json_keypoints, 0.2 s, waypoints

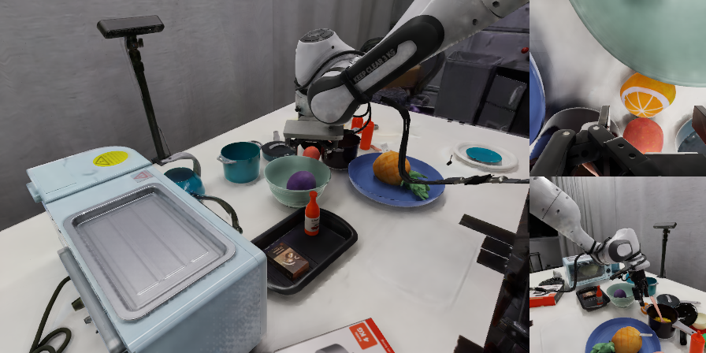R 741 -86 64, 13 -23 -97, 86 50 0, 78. Camera 312 577 498, 57 -62 -54, -74 -67 -1
{"arm": {"points": [725.9, -59.4, 179.5, 698.8, -111.1, 63.7, 783.5, -61.7, 63.4]}}

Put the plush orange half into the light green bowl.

{"arm": {"points": [723.7, -58.8, 180.4, 696.5, -110.5, 64.7, 781.4, -61.0, 64.3]}}
